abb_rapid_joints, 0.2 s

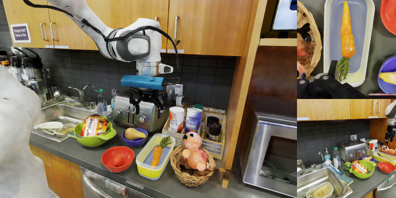R joints -37 -21 27 -149 14 132 -33, 416 -72 234, 4 0 -100, -20 98 -1, 86. Camera -78 -382 502, 80 51 -32, 54 -84 2
MoveAbsJ [-36.9,-21.3,26.6,-148.6,13.9,131.6,-33.2], vmax, fine, tool0;
g_MoveTo 86.4;

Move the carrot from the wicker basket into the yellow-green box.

MoveAbsJ [-36.8,-22.9,26.5,-149.6,15.2,130.7,-34.9], vmax, fine, tool0;
g_MoveTo 86.3;
